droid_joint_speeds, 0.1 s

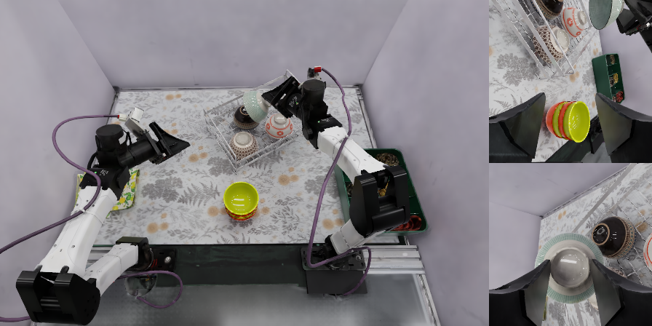R joints 15 93 68 8 -12 52, 466 -113 254, 85 44 -27, 6 -61 -79, 48. L joints -4 57 45 -13 37 -41, 288 166 245, 69 -64 -34, -17 -60 78, 60. Camera -127 -29 888, 48 1 -88, -1 -100 -1

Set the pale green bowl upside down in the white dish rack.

[-0.03, 0.44, 0.76, -0.54, 0.23, -0.63, 0.94, 0.17, 0.16, 0.42, -0.66, -0.01, 0.93, 0.22]
